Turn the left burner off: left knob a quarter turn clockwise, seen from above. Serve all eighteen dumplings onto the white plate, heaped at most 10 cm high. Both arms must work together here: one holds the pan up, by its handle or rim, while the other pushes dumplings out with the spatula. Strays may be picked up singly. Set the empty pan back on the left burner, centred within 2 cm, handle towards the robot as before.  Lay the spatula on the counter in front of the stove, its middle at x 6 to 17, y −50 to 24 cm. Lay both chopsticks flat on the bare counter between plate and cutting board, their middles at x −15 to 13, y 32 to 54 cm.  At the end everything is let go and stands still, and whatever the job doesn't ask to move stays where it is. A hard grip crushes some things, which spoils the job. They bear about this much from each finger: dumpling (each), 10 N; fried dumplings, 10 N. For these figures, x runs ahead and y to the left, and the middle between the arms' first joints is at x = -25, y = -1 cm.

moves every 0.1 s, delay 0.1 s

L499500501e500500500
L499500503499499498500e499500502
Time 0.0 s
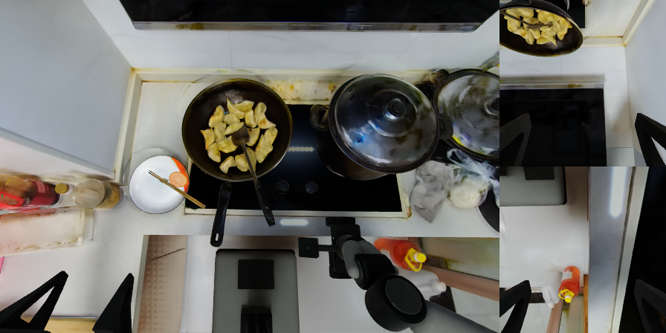C575 R554655237501600500501500600089e608568184 L447583234502562579400499503089e406604150

L496499507499498496500e499501504
L494499510499497493500e499501506
L490496514499495492500e498501507
L488496517498494490500e498501509
L486497520498494489500e497501511
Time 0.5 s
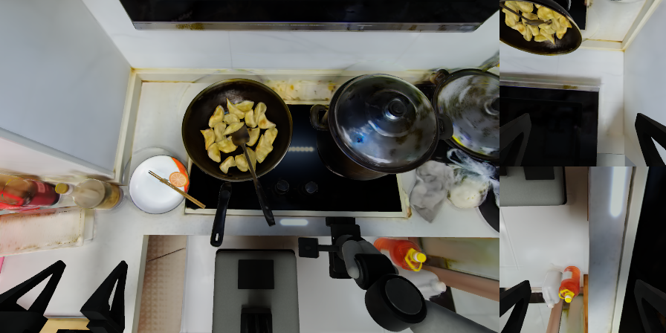C575 R554655237501600500501500600089e608568184 L444583239505564577401511497089e406605152

L485498522497493488500e498502512
L484499524497492486500e498502514
L483501526496492486500e498502515
L483505528495491486500e498501516
L484507530494491486500e498500517
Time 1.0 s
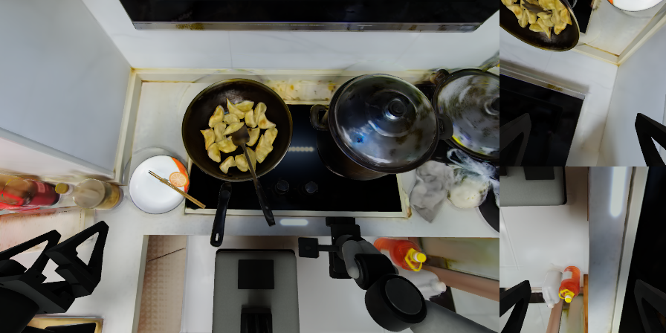C575 R554655237501600500501500600089e608568184 L435586252510569572407532482089e405605159

L485511531493491486500e498500518
L485514532492490486500e498500519
L488518532491490487500e499500519
L491521531490490488500e499499520
L493525530489491489500e500498520
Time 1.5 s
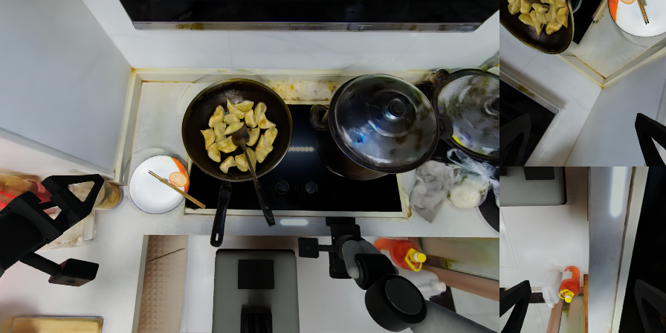C575 R554655237501600500501500600089e608568184 L429596268516577562422548460089e404605168

L496528528488491490500e500497520
L499531526487491492500e501497520
L503533524487491494500e502496520
L505535521487492495500e502496519
L507536517487493496500e503495518
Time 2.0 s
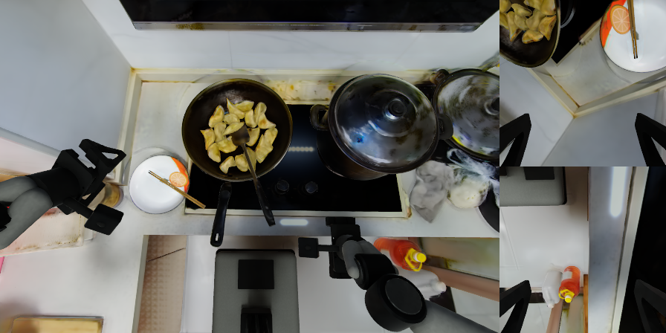C575 R554655237501600500501500600089e608568184 L429616280519588544436545438089e405604177

L509537514487493498500e503494517
L511536510487493500500e503494517
L511534507487494501500e504493516
L510533504488495502500e504493515
L509532501489495503500e504493513
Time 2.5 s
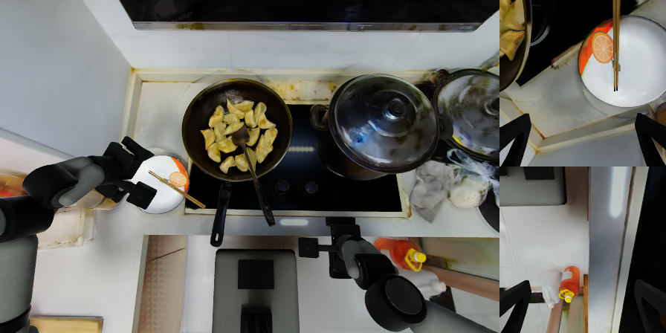C575 R554655237501600500501500600089e608568184 L433637284515596523444527422089e406601185

L509529498490496504500e504493512
L508527496491497505500e504493511
L507523495492497505500e504493510
L505520495493498505500e504494509
L503517495494498505500e504495508
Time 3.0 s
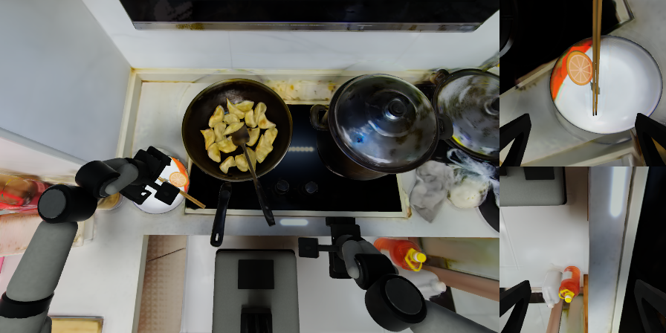C575 R554655237501600500501500600089e608568184 L437653281507600507447509416089e408599189

L502514495495498505500e503495507
L503511496496499504500e503496506
L502507497497499503500e502497505
L501503499e501498503
Le501498502
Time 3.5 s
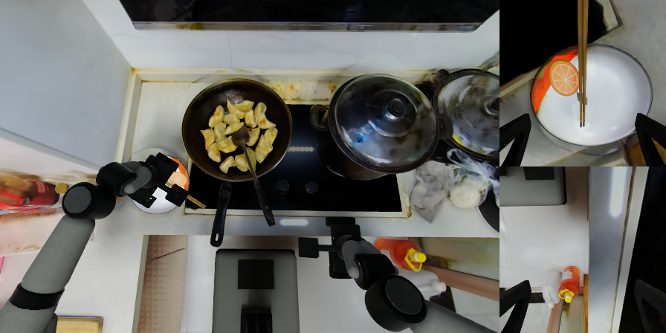C575 R554655237501600500501500600089e608568184 L437659279501600501448501414089e409597191

hold
L502499500
L502499500
hold
hold
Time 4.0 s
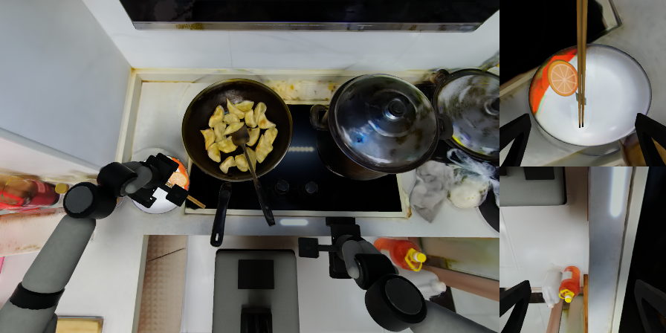C575 R554655237501600500501500600089e608568184 L437659279500600500449500414089e409597192

hold
hold
hold
R499501503500496500469 L500504500500500500460
R497502505500493500469 L500509500500500500460
R495503509501487499481 L501517500500501500460
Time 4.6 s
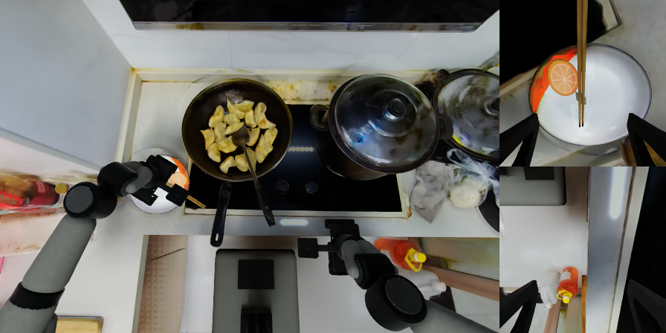C575 R554656239501600501497499600058e608567185 L437659279500600500449500414055e409597192

R492504511501482499500 L501523500500501500476e504500505
R490505513501481499500e492493510 L502528499499501499492e504500506
R492505514501481499500e492493511 L502524501
R490502517502481500500 L501518506
R490502517502481500500 L503520503
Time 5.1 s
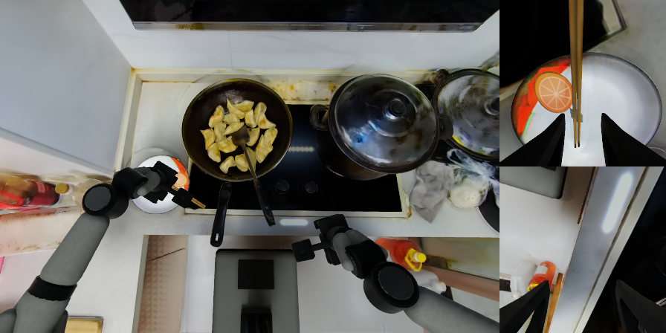C575 R550659244501600502465498594057e606566188 L436671279499600499449499414030e411599194

R491504514501481499500 L503522501
R491503515501481499500 L502524499
R490502516501481499500 L504522499e505506504
R491502517502481499500 L504521498e505505504
R491503515502481499500 L503516499
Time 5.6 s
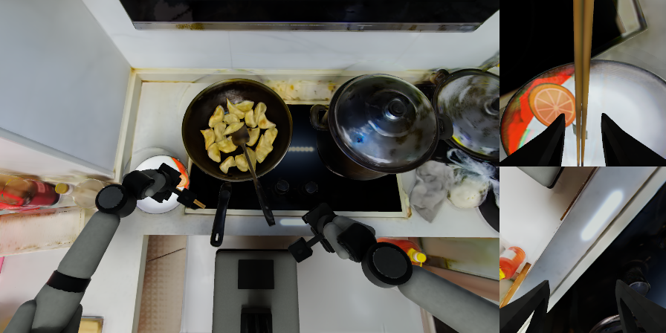C575 R546661251501600504436498577057e604568193 L437683278499600498449498414030e414603195

R491504514501481499500 L502510503
R491504515501481499500 L502506501501501499478
R490504515501481499500 L502503501501501499478
R490505514501481499500 L501501500500501500489
R489505513501481500500
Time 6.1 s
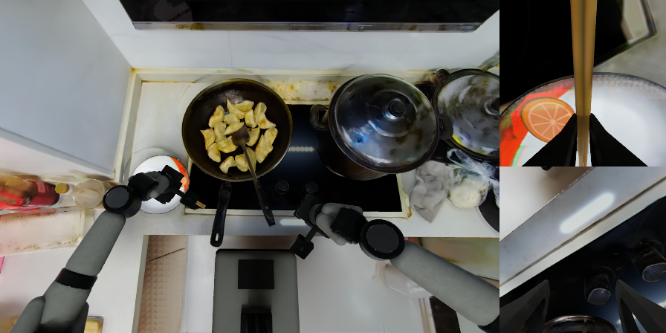C575 R542663258501600506414498551057e600571199 L437685279499600500449499414010e415605196

R489505514501481500500 L502501500
R489505515501481500500 L502501500
R488505515501481500500 L502494499
R488505514501481500500 L500486498
R488505513501481500500 L498474495
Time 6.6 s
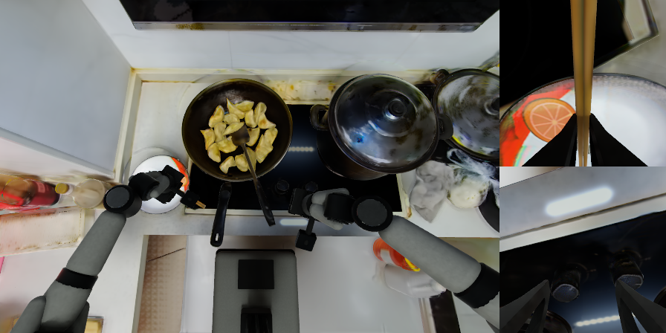C575 R538665265500600507402499520057e595575205 L438683279500600500448500415010e414603195

R488505513501482500500 L495466491
R491503509501489501500 L493473495
R491502508501489501500 L492474493
R493503508500487500500 L495472491
R491503509500488500500 L494472490
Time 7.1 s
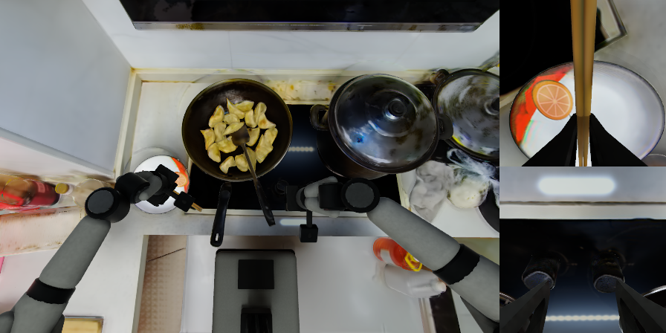C575 R536667270499600508400499495057e590579211 L437670275501600499447500415010e409596192

R489504510501486501500 L494483497
R488505512501482500500 L495493499e498488500
R492504507500489500500 L498498499e500491501
R490503506500490501500 L498497501
R492503507500488501500 L497498502
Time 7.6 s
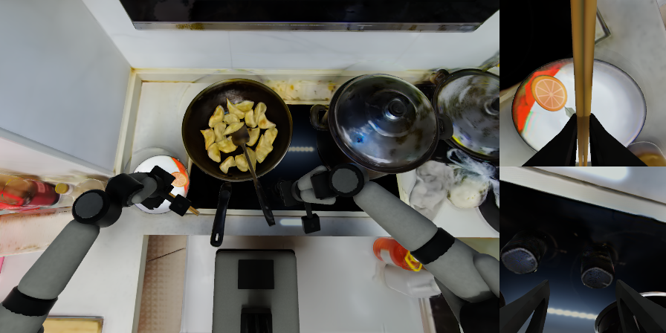C575 R532669274497600509404500473057e584583216 L437665274499600499447499416010e407590191

R492503508500489500500 L498498501
R493502503500494500500 L499499500
R493502503500494501500
R495502504500493501500
R495502504500494500500
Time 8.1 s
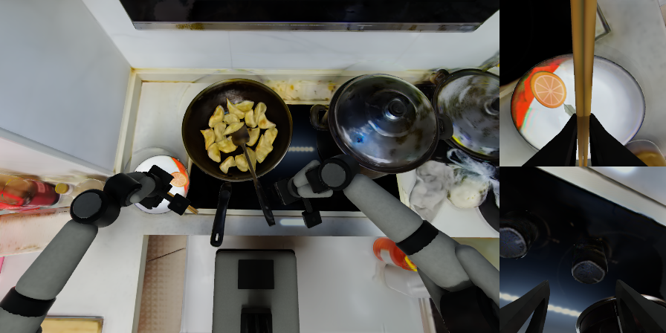C575 R530669277496599509409500459057e580585218 L436665274499600499448499415010e407590191

R494502503500494500500
R494502504500493500500
R495502504500494500500
R496502501499497501500
R497501499
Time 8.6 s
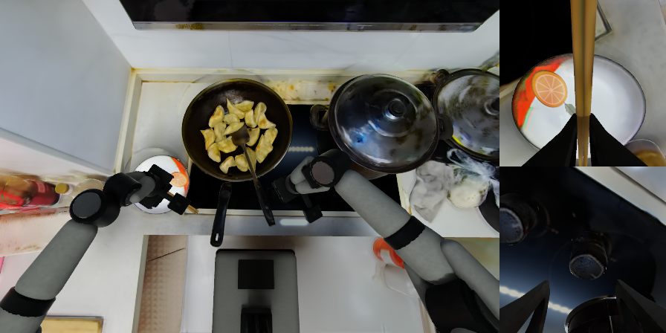C575 R528670279496599509413501451057e577587220 L436665274499600500448499415010e407590191

hold
hold
hold
R499505501 L494501493501504500500
R498510502 L488501485501508500500
R496516502 L480502474501513501500
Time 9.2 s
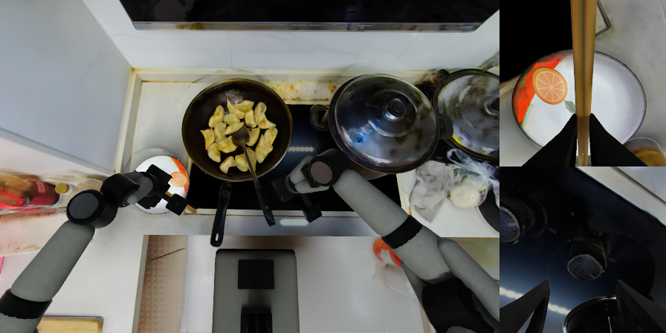C575 R529672279496600509413501451057e575589220 L433664273499600502444501417010e406587189

R495518502 L478504469500515501500
R495516502 L479504471500513502500
R495514502 L479504471500513502500
R495514503 L479505469500515502500
R496513503 L478505471500513502500
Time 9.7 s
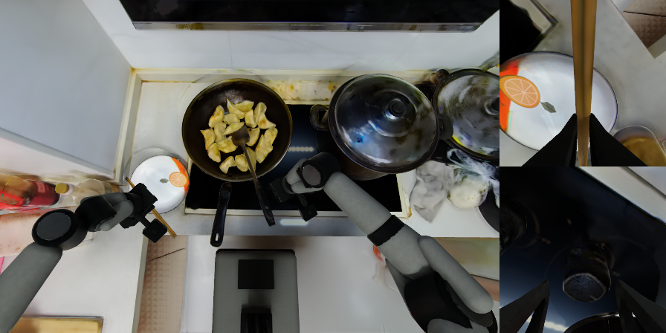C575 R528680280496600508413501451057e572593221 L424664260499600505426503433010e402576181

R496509501 L478506471500513502500
R497505501 L479506468500515501500
R498503502 L479507469499513502500
R499502501501500501477 L479509470499513502500
R498501501501500501477 L480510469500515501500
